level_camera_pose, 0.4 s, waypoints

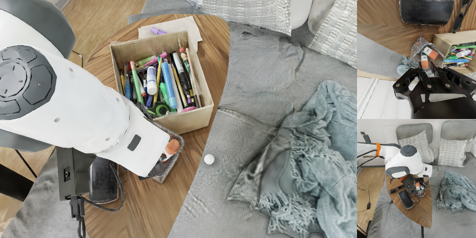R -41 526 202, 30 94 17, -21 -11 97, 32. Camera 648, 0 89 45, 100 0 0
R490632301530594517479489597032

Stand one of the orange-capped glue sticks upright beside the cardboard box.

R493640304532593519486485598031
